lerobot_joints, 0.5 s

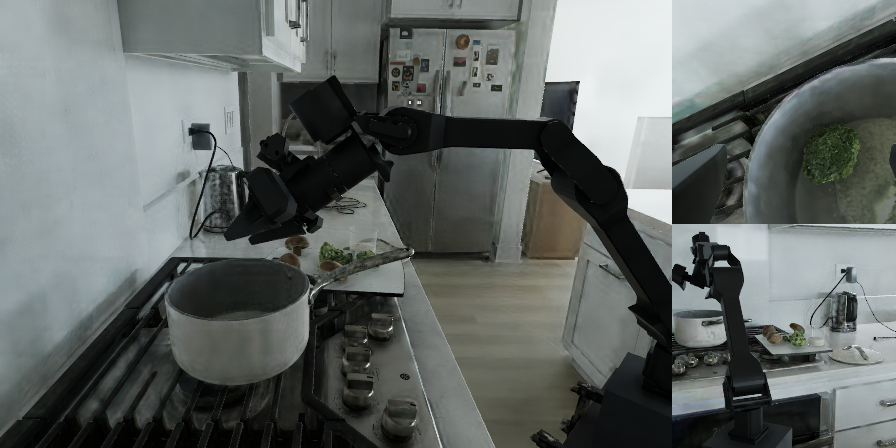R joints 44 130 131 -36 -5 25, 440 449 231, 52 63 -58, 50 -77 -39, 74. Camera -22 747 420, 67 -68 -30, -71 -71 2
{"j1.pos": 44.2, "j2.pos": 130.0, "j3.pos": 130.6, "j4.pos": -36.3, "j5.pos": -4.9, "j6.pos": 25.1, "grip.pos": 87}

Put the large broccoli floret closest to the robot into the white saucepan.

{"j1.pos": 43.2, "j2.pos": 127.0, "j3.pos": 128.2, "j4.pos": -41.3, "j5.pos": -2.9, "j6.pos": 21.0, "grip.pos": 87}
